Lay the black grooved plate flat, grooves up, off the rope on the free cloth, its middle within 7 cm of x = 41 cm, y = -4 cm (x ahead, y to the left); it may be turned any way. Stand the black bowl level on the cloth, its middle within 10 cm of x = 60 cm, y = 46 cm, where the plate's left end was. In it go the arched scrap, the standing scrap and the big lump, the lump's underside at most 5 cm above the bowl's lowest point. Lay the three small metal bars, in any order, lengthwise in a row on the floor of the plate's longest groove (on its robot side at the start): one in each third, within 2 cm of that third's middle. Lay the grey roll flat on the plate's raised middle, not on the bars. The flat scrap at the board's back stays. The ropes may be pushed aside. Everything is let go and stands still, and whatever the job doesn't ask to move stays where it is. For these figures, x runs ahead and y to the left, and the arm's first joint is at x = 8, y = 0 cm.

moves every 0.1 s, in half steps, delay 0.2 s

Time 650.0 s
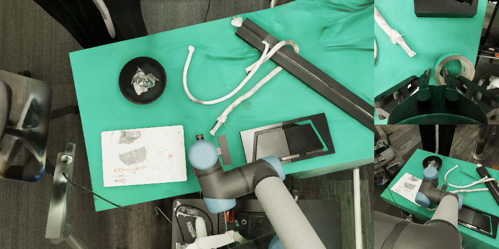C584 R516800257506600501521500402032

R502500499500500500468
R502500499500500500468
R500500500500500500469
R500500500500500500485
R500500500500500500488
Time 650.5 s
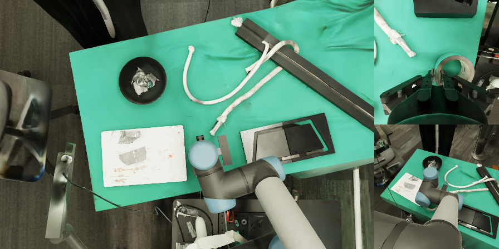C584 R516800256506600501521499402013

R500500500500500500488
R500500500500500500488
hold
R500482500
R497466499
R521452508
R547450519
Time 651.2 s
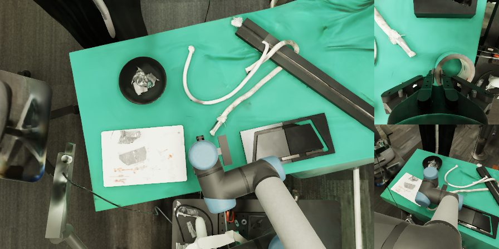C584 R516799256506600500521499402012

R591452532
R611456539
R628462542
R628466542
R630470542
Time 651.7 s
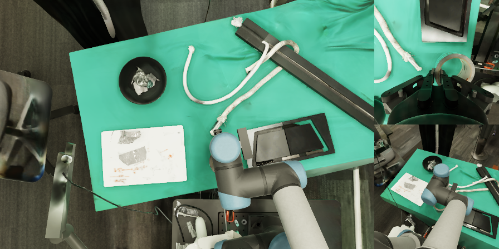C584 R532789262506600500521499402012

R628474544499498503490
R630478543
R631484545
R628494542
R621502541
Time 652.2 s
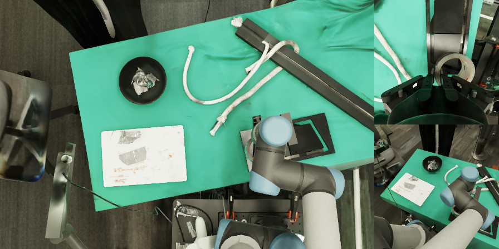C584 R562783271505600500522499403012

R579524526
R541540515
R509542505
R506530504
R501514502
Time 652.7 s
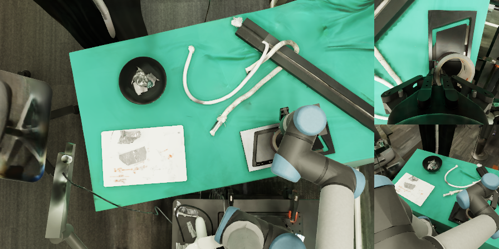C584 R581787277505600500522499403012

R500506500
hold
hold
R500500500500500500514
R500500500500500500514
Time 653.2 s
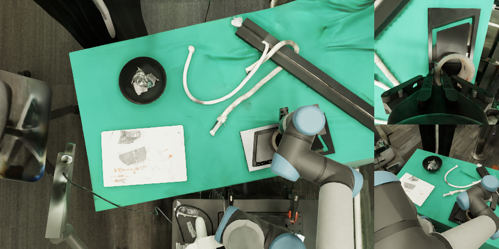C584 R581790278505600500522499403012

R500500500500500500514
R500500500500500500506
hold
hold
R497468499
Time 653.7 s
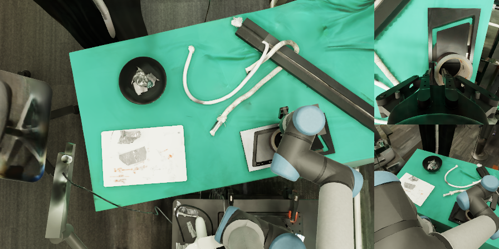C584 R581790278505600500522499403026

R496438500
R494392501
R494372501
R494378501
R495404502
R496450502
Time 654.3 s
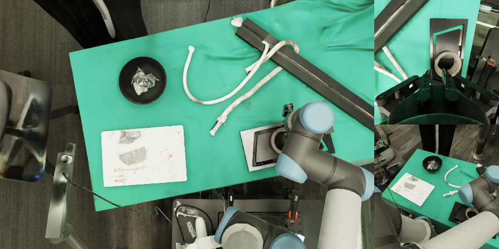C584 R580771277504600500522499403026

R499478503
hold
hold
hold
hold
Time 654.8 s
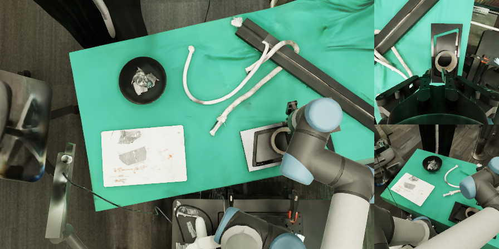C584 R580763277504600500522499403026

hold
hold
hold
hold
hold
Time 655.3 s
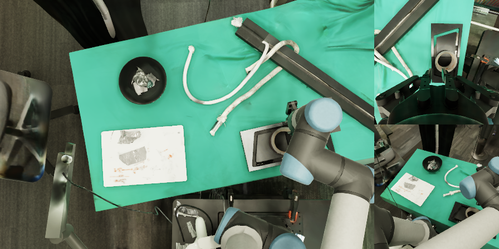C584 R580763278504600500522499403026

hold
hold
hold
hold
hold
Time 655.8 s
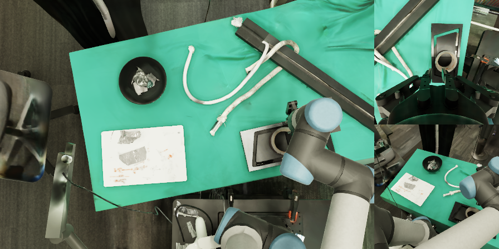C584 R580763278505600500522499403026

done
